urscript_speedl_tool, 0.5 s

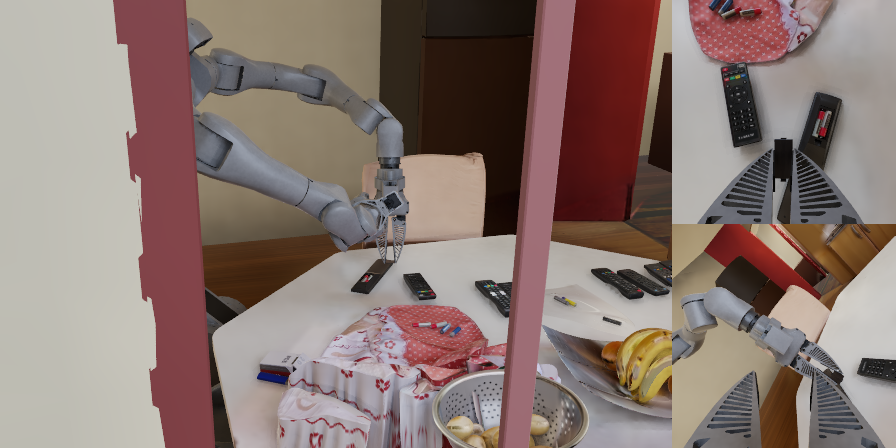R 93 601 1733, 17 23 96, 54 79 -29, 72. L 145 774 1857, 1 97 -26, -100 2 5, 22. Camera 834, 0 34 94, 100 0 0

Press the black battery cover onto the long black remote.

speedl(in_tool([0.067, -0.045, -0.038, 0.32, 0.52, 0.29]), a=5) # right
rq_move(98) # right
speedl(in_tool([0.035, 0.068, 0.016, -0.09, -0.27, 0.33]), a=5) # left
rq_move(218) # left
